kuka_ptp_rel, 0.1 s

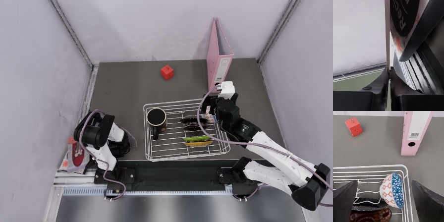R joints 42 52 43 -9 37 13, 288 -172 261, 96 7 -27, 6 -100 -4, 88. L joints -13 101 18 -56 -65 -53, 48 436 54, -10 96 -28, 4 -28 -96, 4. Camera -154 16 964, 48 3 -88, 0 -100 -3

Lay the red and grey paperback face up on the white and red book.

L: PTP_REL {A1 -0.06, A2 -0.04, A3 -0.09, A4 0.08, A5 0.00, A6 -0.05}
L: GRIP(0.0)
